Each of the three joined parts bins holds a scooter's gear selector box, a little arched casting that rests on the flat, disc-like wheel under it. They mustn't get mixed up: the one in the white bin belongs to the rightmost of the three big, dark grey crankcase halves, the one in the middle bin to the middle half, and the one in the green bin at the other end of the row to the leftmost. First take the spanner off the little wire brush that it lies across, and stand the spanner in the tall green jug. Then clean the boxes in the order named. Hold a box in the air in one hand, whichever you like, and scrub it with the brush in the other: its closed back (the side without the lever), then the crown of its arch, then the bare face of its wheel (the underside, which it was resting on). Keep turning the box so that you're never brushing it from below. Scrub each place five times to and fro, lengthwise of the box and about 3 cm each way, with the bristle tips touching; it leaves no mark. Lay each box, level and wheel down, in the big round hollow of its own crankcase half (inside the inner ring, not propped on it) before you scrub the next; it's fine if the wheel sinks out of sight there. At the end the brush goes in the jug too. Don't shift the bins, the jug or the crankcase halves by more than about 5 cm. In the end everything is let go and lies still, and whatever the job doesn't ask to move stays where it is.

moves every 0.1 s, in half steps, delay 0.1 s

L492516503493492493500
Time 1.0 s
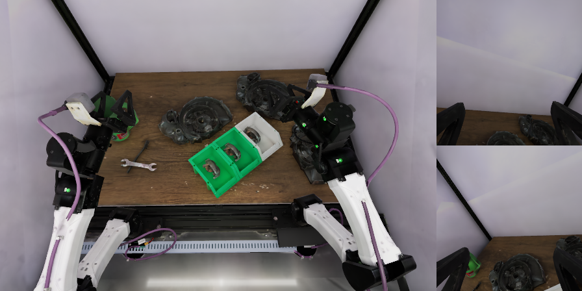C563 R537625361452500588579544543085 L427614346520482596592470475086

L484532504485486487500
L473578508468472475500
L467618505455462466500
L464656503443450465500
L458676500437440468500
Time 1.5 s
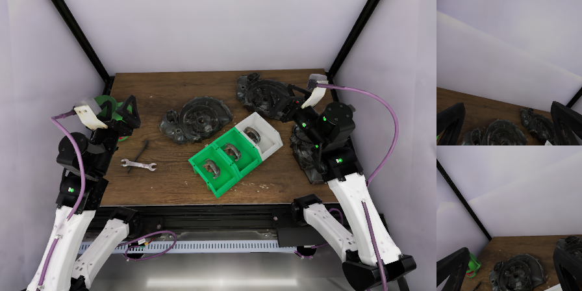C563 R537625361452500588579544543085 L427628348509500600590456491086

L454686496438430480489
L455692492439426490489
L457696488443426505485
L457690482451426513491
L458684476460430524485
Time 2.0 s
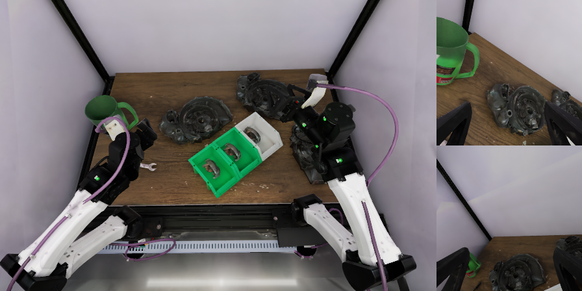C563 R537625361452500588579544543085 L427665348478540589583460539067

L463678470465434533490
L461668468472442538489
L463656466476450540494
L465626469487462533500
L472598477495472528500
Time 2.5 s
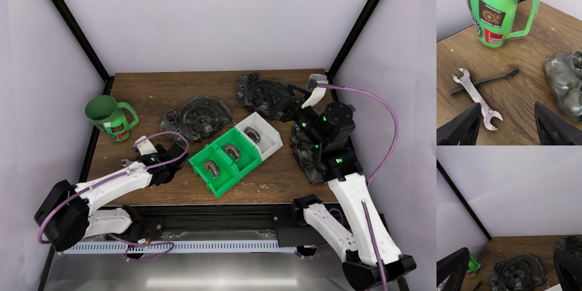C563 R537625361452500588579544543085 L425703344442553562573499569052

L479560486504482518500
L486536497509490511500
L492508503514496505500
L493492505514498503500
L493486505512498505500
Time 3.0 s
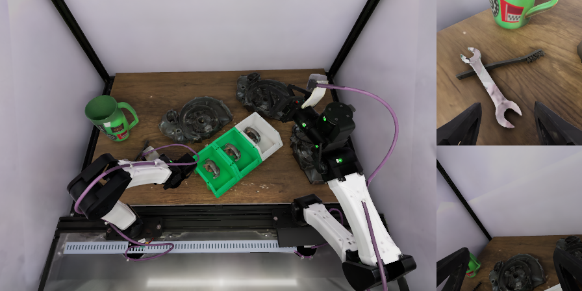C563 R537625361452500588579544543085 L423714341436552556568505573052

L492484503509500507500
L490484503507500509500
L490484501507500509500
L492486501505500509500
L494488501503500506500
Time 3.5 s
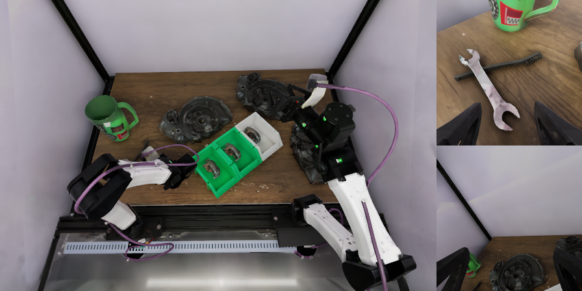C563 R537625361452500588579544543085 L423713342435550558568503573052

L496492500
L496496500
hold
hold
hold
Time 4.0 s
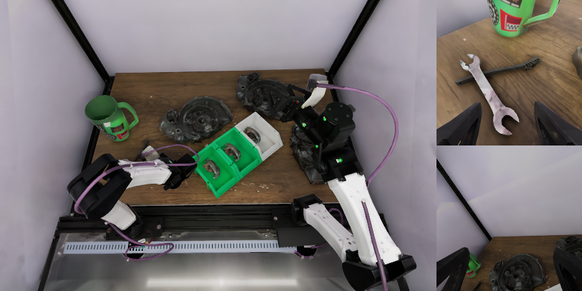C563 R537625361452500588579544543085 L423712342434547559568502573052

L496520500494510499500
L494538501488518497500
L498558504492516495500
L509566515499510488500
L520562520503506486500
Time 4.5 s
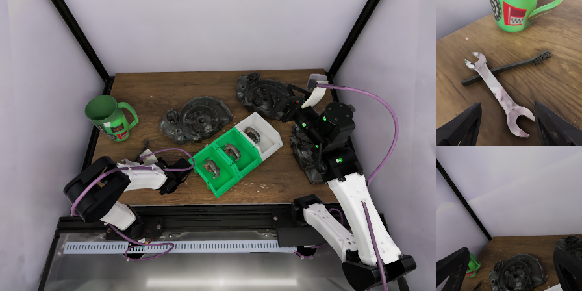C563 R537625361452500588579544543085 L419717341436547561572508569052

L519558516501504486500
L517538514501502486500
L517524514501502488500
L513518509499500490500
L509518507497500492500
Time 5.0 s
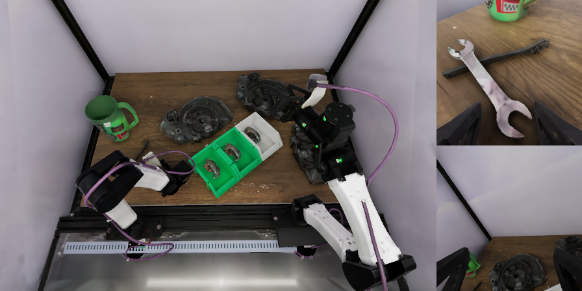C563 R537625361452500588579544543085 L421722342438547563573504568052

L508518505497500494500
L508516505497500492500
L508514505497500494500
L506508503
L506504503
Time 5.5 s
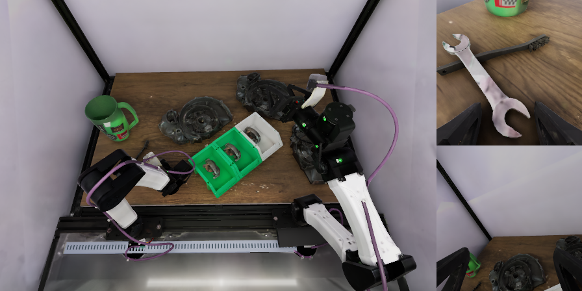C563 R537625361452500588579544543085 L421724342439550562573503569052

L504502502
hold
hold
hold
hold
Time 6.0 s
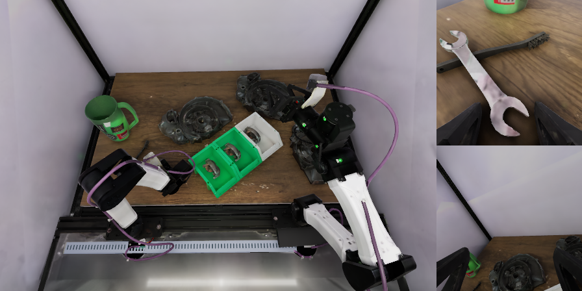C563 R537625361452500588579544543085 L421725342440550562573503568052

L502498500500500500460
L500498500500500500460
L500500500500500500463
L500500500500500500465
L500500498500500500465
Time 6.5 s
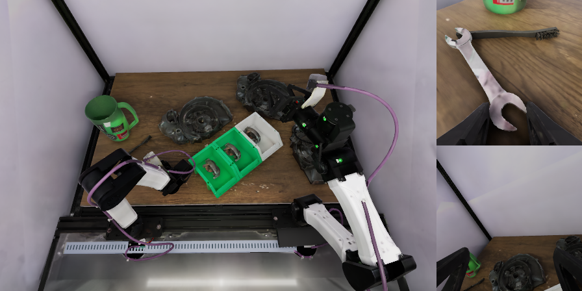C563 R537625361452500588579544543085 L422724343440550562573503568036

L500500498500500500465
L498500500
L498500500
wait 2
L500480498
L500462498
L495416506502496496490
L489372515507492495490
L471334533517480486490
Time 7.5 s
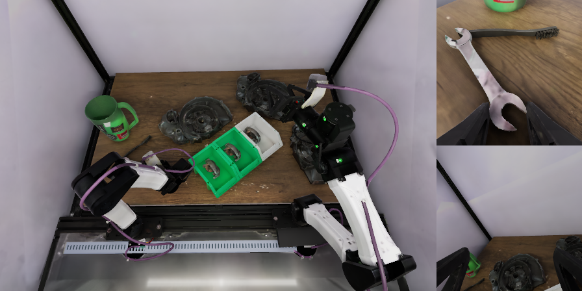C563 R537625361452500588579544543085 L422718343442555560572499569036

L452322540520470482490
L434326540520464478490
L430332542519464474490
L434334544523468468490
L437334548528470462490
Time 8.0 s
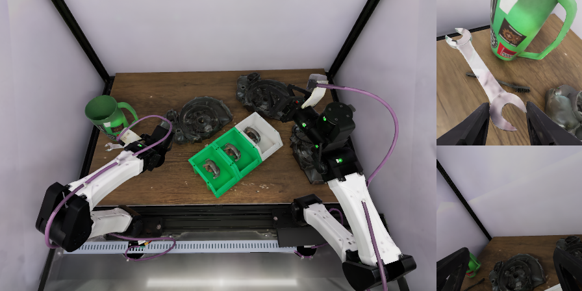C563 R537625361452500588579544543085 L413687353441559555550473582036

L441332553534474455490
L442332559541476450490
L442334567548478440490
L445340575554480433490
L448358584557480423490
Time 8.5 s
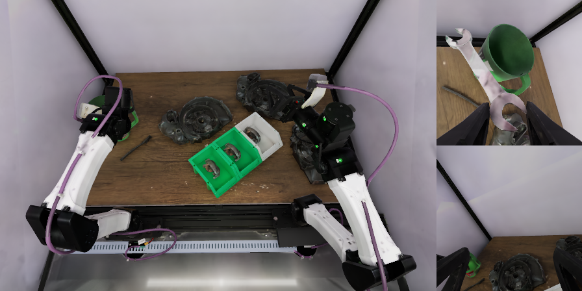C563 R537625361452500588579544543085 L400660363449564558522445580036

L454372588560482415490
L462398585559482409490
L468416579557482405490
L480438566548484414490
L487446557543486424490
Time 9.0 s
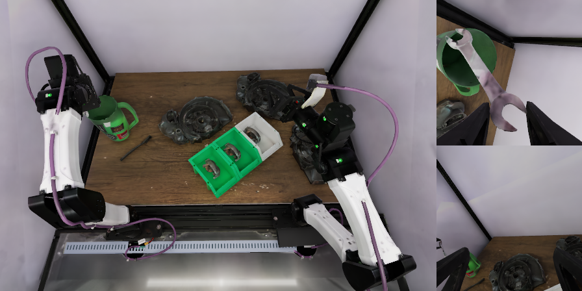C563 R537625361452500588579544543085 L384646377472569567467428561036

L494448544535490445490
L497444534532492463490
L502438526530496481490
L504438522527500492490
L504438520526502498490
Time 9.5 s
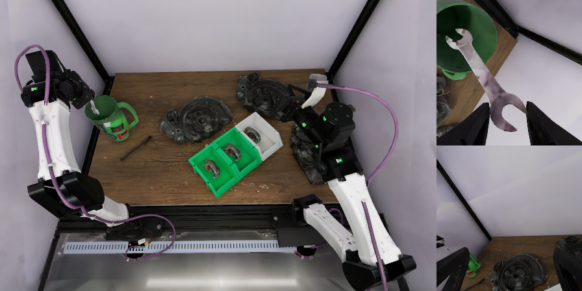C563 R537625361452500588579544543085 L382648380483571568446435554036

L502438518524502500490
L500438518524502502490
L498438518524502504490
L498444518522502504490
L499456516520500504490
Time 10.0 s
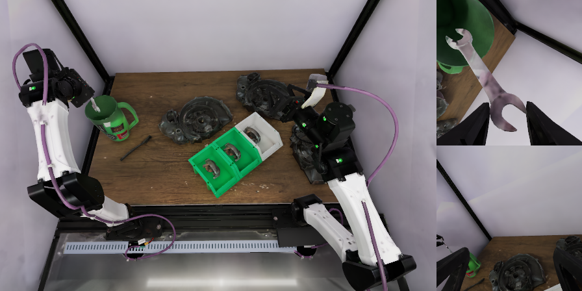C563 R537625361452500588579544543085 L383645381485568571445434551036

L499466512516500503490
L497476508512500503490
L500484502508500503490
L500490498
L500494496
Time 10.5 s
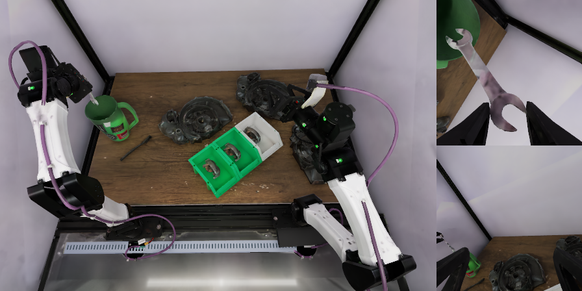C563 R537625361452500588579544543085 L382641383484563576446430547036

L503498494
L501502494
L500506496
L500510498
L500512500
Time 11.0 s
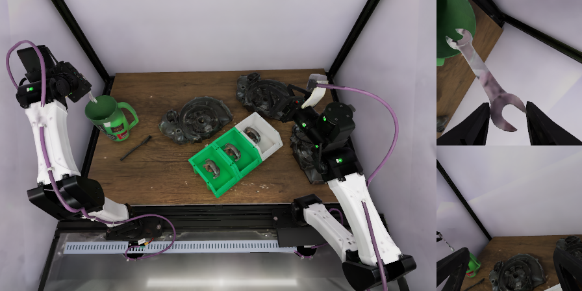C563 R537625361452500588579544543085 L382639382484562577446429545036

L500512500
L500512500
L500510500
L500508500
L500504500
hold
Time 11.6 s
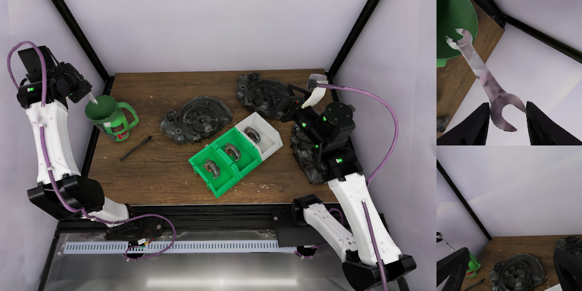C563 R537625361452500588579544543085 L382640382484562577446430546036

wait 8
L501500484
L505498466
L501516468492500499490
L497528472488498499490
L488558501482500496490
L482592524474500494490
L478622538467500491490
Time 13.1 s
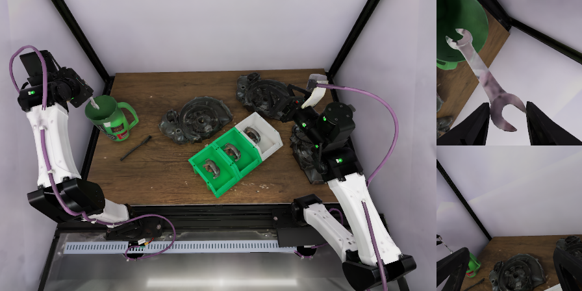C563 R537625361452500588579544543085 L383645380485567573444433549036

L476642544463500489490
L478644538463500489490
L483636531465500489490
L486620523469502491490
L488614519471502491490
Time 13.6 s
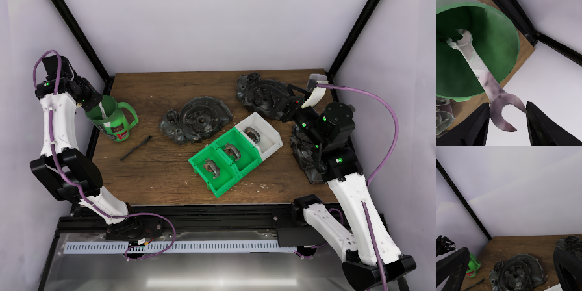C563 R537625361452500588579544543085 L380670388491582556439451562036

L491600511475502492490
L491590507476502494490
L494570503482502496490
L494558499484502497490
L496540498488502497490
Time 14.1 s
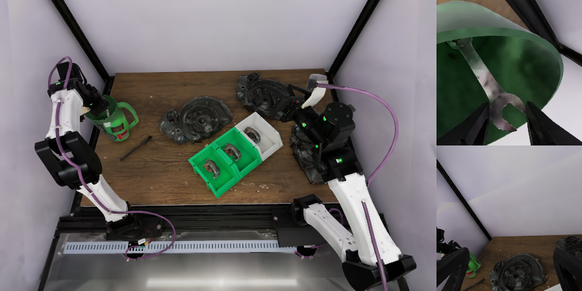C563 R537625361452500588579544543085 L379684390494588547437460567036

L497528494490502499490
L497522494492502499514
L497518494494502499509
L499518494494502499508
L499520488490502497500
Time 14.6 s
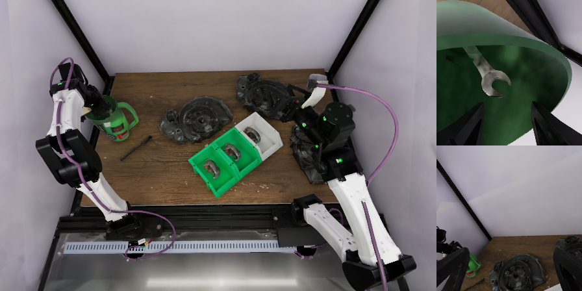C563 R537625361452500588579544543085 L378685392494588547438460567044

L501524484488500497500
L501524484488500497500
L501522486490500497500
L501518486490500497500
L501512490494500497500
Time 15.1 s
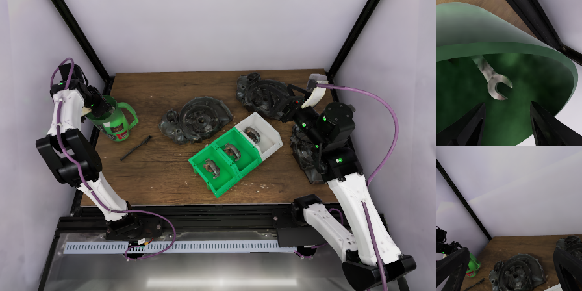C563 R537625361452500588579544543085 L378687391495589544438462569044

L501506492
hold
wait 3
R500516504499500492500 L502486498504500500500
R497532508498498484500 L502474498506500503500
R496568518491496469500 L505434492516500505500
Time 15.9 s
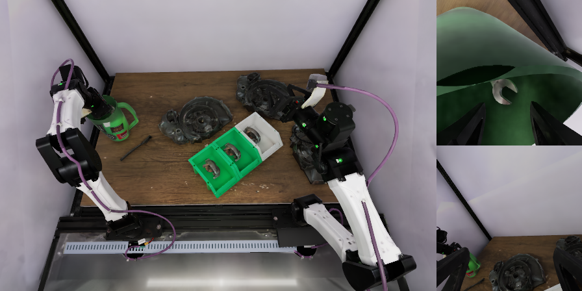C563 R537625361452501588579543543085 L378688390495590543438464569044

R494602526486494459500 L505394486525500510500
R493622529482494454500 L510360479533506515500
R493626529480492454500 L515342473539510518500
R496614526482492456492 L520374456529538529500
R496600522486490459492 L524414440520564540500
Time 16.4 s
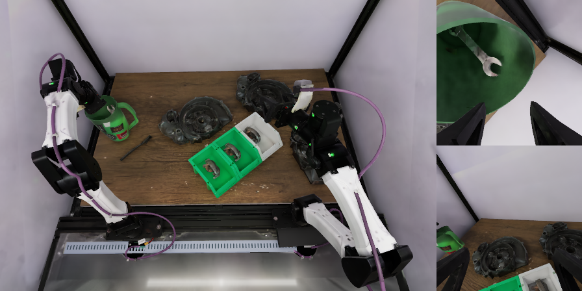C563 R535643366451521585586529542083 L379669387490582557444448565044

R498594518488490461489 L525460428509584549500
R501590516487488463493 L527484426505596555500
R501584514489488467490 L531496431507604557494
R501578512491488469494 L532502435509608559494
R499576510490488473491 L534508439513610559495
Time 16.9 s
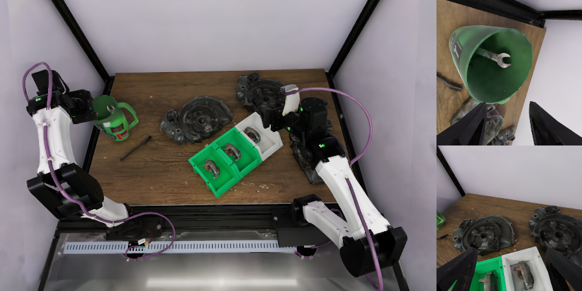C563 R534657370453536581588516544068 L380667374497580560491440580040

R499572508490486473494 L534512441515610558500
R499568510490486475492 L533520449519610558500
R499564508492486475495 L532526455523610556500
R499566506492486477492 L531534465529610555500
R501566506490486477494 L529536473533612555500
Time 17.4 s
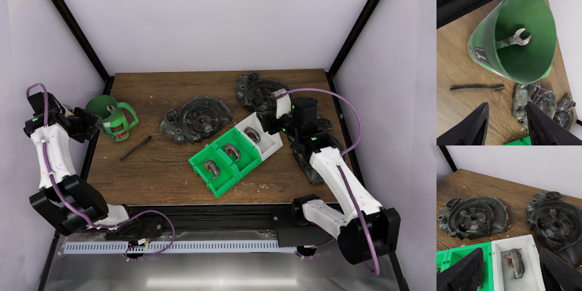C563 R534670373454549575587506549056 L383675362510580560554445564037

R501564506492486479491 L526540482541612554495
R501562508492486479495 L523538492547612555495
R499562506492486481492 L520542498553610553500
R499562506494486481495 L518546502555610553500
R499562506494486481493 L516558505559606552500
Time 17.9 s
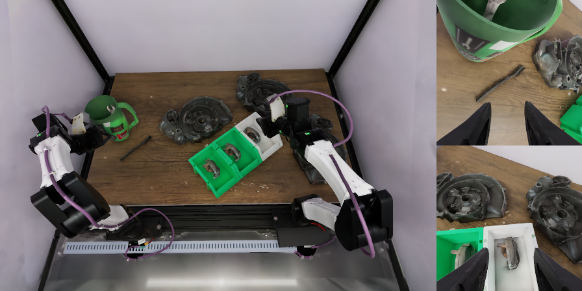C563 R534682374456559568584500554044 L386687356527576560591460510033

R499560508496486484500 L516564505562606550500
R501558510498486484500 L513566507566600544500
R501560510497486486500 L509566511568596543500
R501558510499488488500 L505564511563578530500
R501556510501490490500 L503560510556564521500
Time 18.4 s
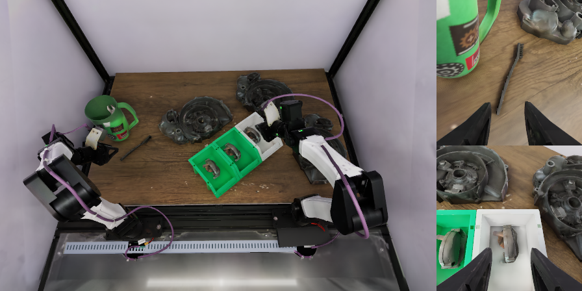C563 R533696375459569560579495561039 L388705353546568557584489446033

R499548508503492494500 L503542512541538512500
R499538508504496498500 L505528514530520505500
R499520508506496501500 L507506515522510500500
R499506508508498501500 L504494516516504498500
R499498508508498501500 L505488514513502495500
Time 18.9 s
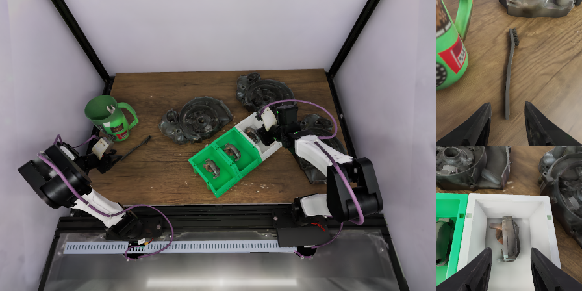C563 R533703375459571558578495562039 L388713353551564558575500434033

R499498506506498501500 L507486511511502495500
L509488509511502493500
L509488509509502493500
L509488509509500493500
L508492505505500494500
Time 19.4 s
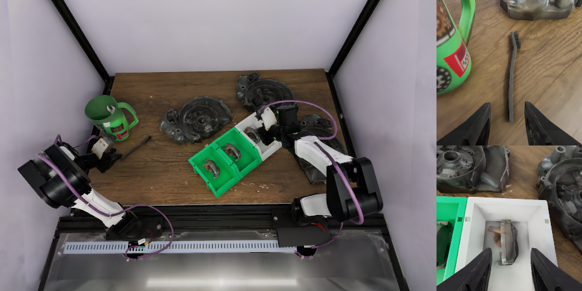C563 R533703376459569559578493562039 L388712354552561560574503433033

L506496503
L504498500
hold
hold
hold
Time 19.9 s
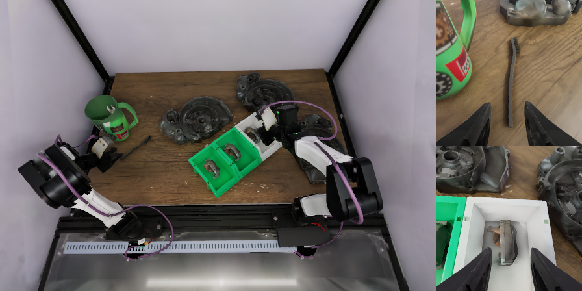C563 R533703376458569560578493563039 L389712354553559561574503433033

R500516500 L506512505
R500530502 L511526509
R500558504 L515546513498502500500
R499572508 L516562518
R499568510 L507558515
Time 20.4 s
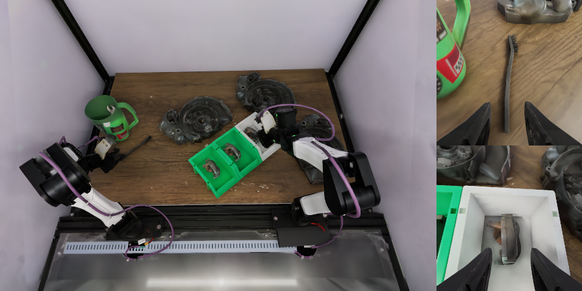C563 R534712375459571557577495563039 L391717355554559560574500432033

R499554516508500501500 L499548512502502504500
R496526520512500503500 L491532511505500507500
R496510524514500503500 L491526511505500507500
R496496520512500503500 L493518507
R499496516508500501500 L495510506
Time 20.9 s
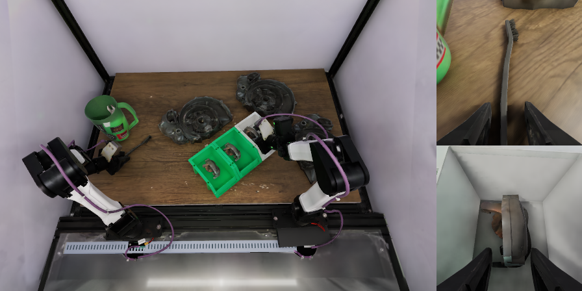C563 R533721375457570556577496564039 L392724356554559560574501432033

R501500510504502496500 L495504506
R503502506 L498504502
R505502507502504496500 L498504502
R503502506 L498504500
R503502506
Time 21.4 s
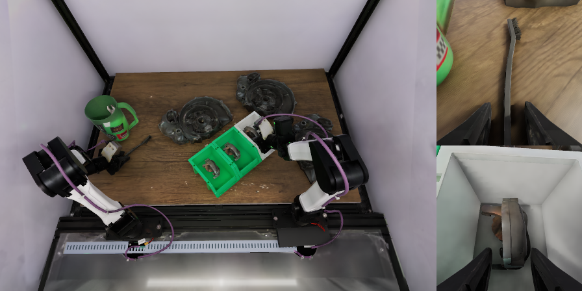C563 R533721376456569558576495564039 L391725357553559561574503432033

R504502504
R508504505
R508504503
R504502500
hold
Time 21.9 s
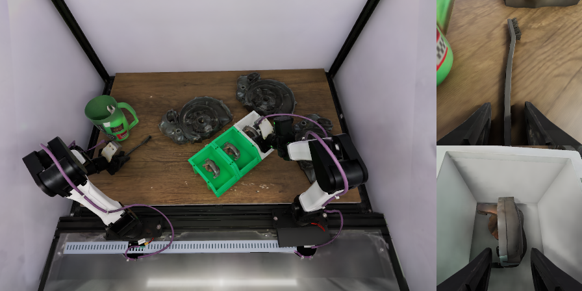C563 R533721377457568559577494563039 L391725357553559561574503432033

hold
hold
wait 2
R495500506
R491500511500500498500
R491500511
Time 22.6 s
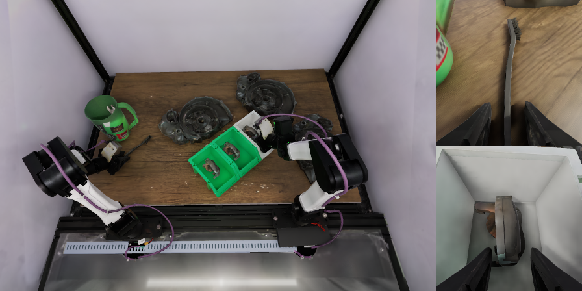C563 R534721377458569559578493563039 L391725357554559561574503432033

R491498511
R489492513
R489490513
R489490511
R489490509
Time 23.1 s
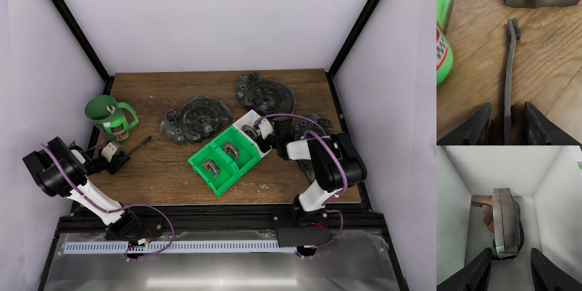C563 R534722378460570559578492562039 L391725357554559561574503432033

R491492505
R494494503
R494494501
R496496500
R496496500
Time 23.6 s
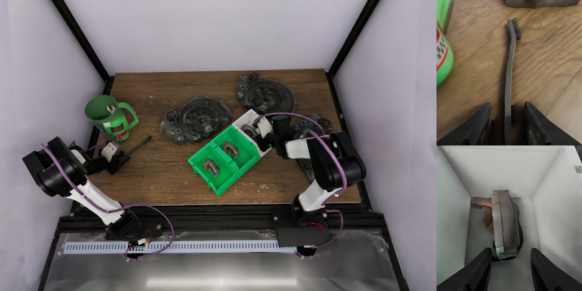C563 R533721379460570560578491562039 L391725357554559561573503432033

R496496500
R498496502
R498496502
R498496502
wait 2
L500500500498500500468
L500500500498500500468
L502502498498500500484
L504502496498500498495
L504500498498500498495
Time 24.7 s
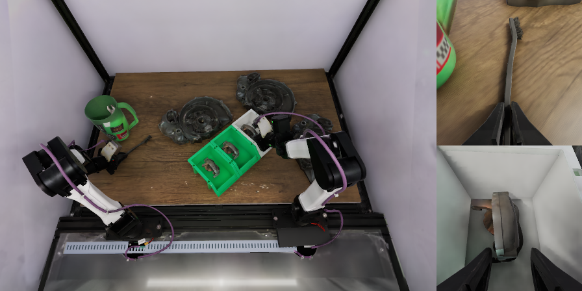C563 R533721379459569560578492562039 L391725357553559561573504432006

L504500498500500498495
L504500498
L504502498
L504502496
L504502496
L504502498
L504502498
L504502498
L504502496
L504502496
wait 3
R500480500
R500460498
R500426498
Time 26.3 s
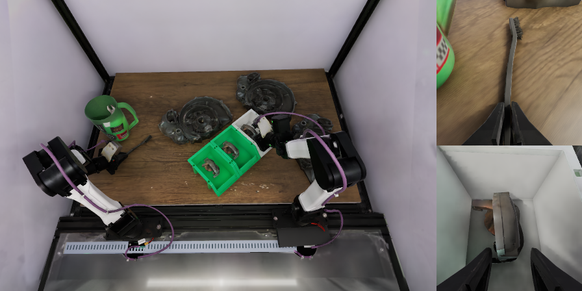C563 R533720379459569559578492562039 L391725357553559561573504432006

R502402496
R503418492
R506452482490500497500
R508500477482500496500
R508522475482500494500
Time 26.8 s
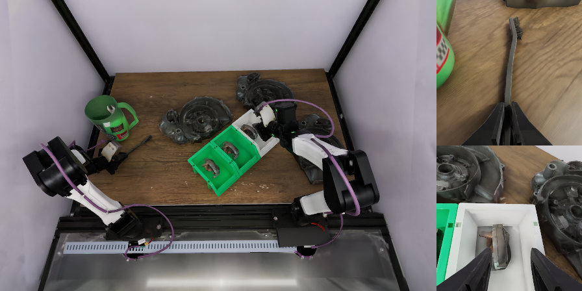C563 R532702381458565563578490562039 L391725357553558561573504432006

R506520480486500497500
R505512488492500497500
R505508492
R505506494
R504504496
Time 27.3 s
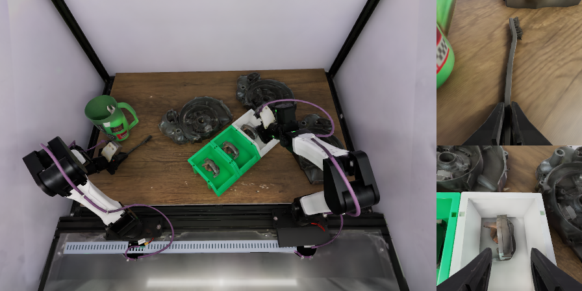C563 R533704379459569560578492563039 L391725357553558561573504432006

hold
hold
hold
hold
hold
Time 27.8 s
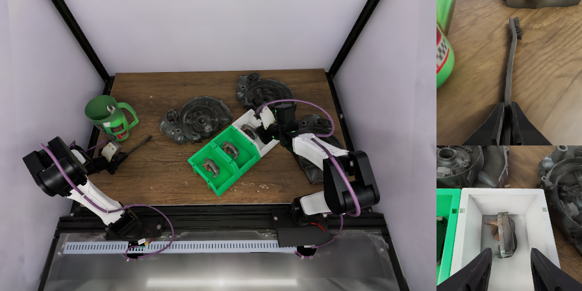C563 R532705378459570559577493563039 L391725357553558561573504432006

R491504507502494500500
R483512514502486502500
R482540516502486502500
R486570519500488500500
R493582513502492500500
R499582506
R502568498
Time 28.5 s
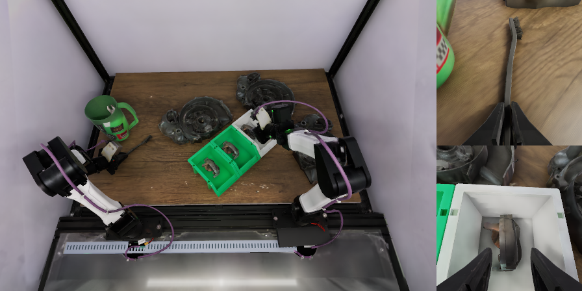C563 R529714381455570555573495568039 L391725357553558561573504432006

R504552498
R504530500
R506520499
R507518493
R509522489
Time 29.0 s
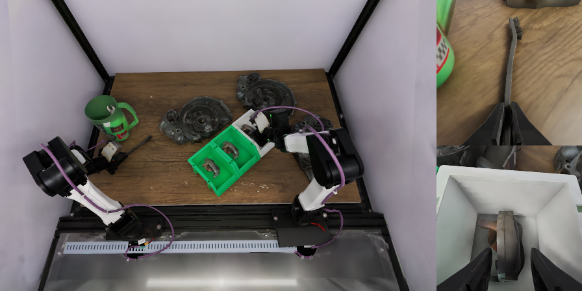C563 R529718382454568557573493568039 L391725357553558561573504432006

R509524487
R509526485
R507524487
R505514492
R500504498
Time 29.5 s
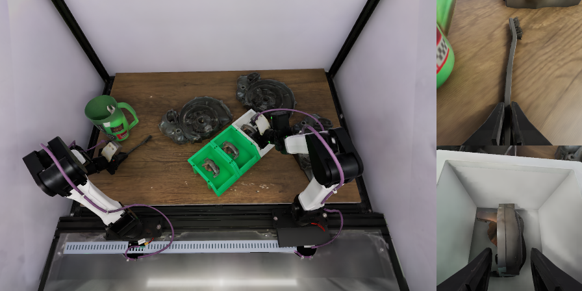C563 R530721381454569556573493568039 L391725357553558561573504432006

hold
hold
hold
hold
R500500500500502500462
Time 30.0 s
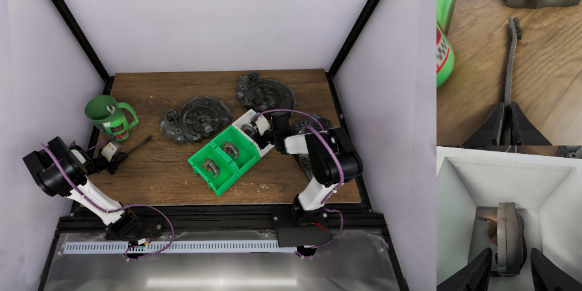C563 R530721381454569556573493568039 L391725357553558561573504432006

R500500500500502500462
R500500500498502500479
R500500500498502500480
R500500500498502500479
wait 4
R502480500 L500488498
R502460500 L500476498
R502422500 L498456498
